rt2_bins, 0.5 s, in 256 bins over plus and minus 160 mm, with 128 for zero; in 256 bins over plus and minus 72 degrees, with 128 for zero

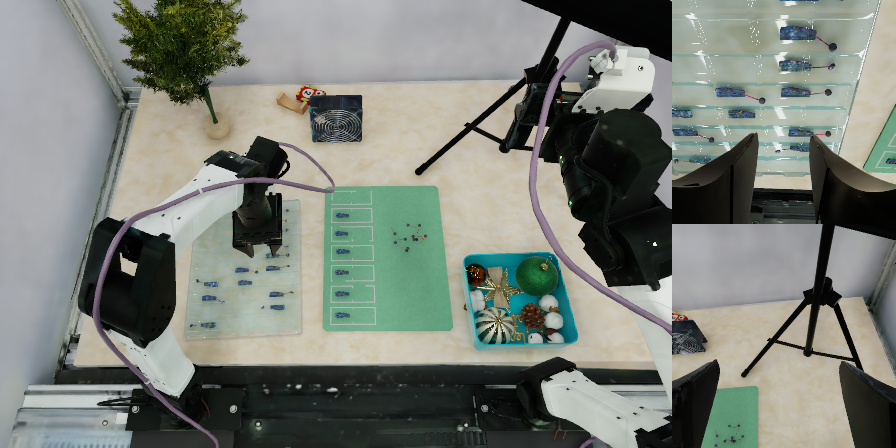R 315 -265 424, 99 -7 -11, -7 -100 -4, 86. L 284 180 80, 15 2 -99, 6 -100 -1, 40. Camera -155 16 959, 49 2 -87, 0 -100 -2

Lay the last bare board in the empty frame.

0 128 128 128 128 128 128 0 108 155 116 128 129 129 141
